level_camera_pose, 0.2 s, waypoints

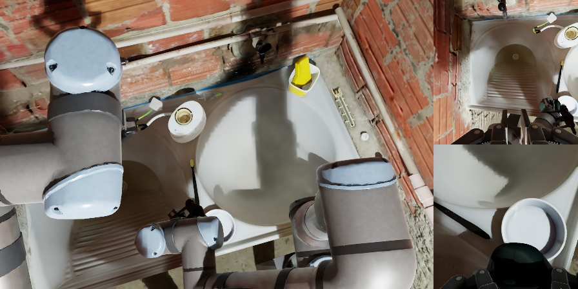R -61 1122 107, 30 94 19, 66 -5 -75, 56. L -217 620 204, -25 97 1, 93 24 29, 20. Camera 1201, 0 95 32, 100 0 0
R485781277530594519566495425056 L446655301475597501593524529020

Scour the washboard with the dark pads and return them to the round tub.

R496779272523593530570505429015
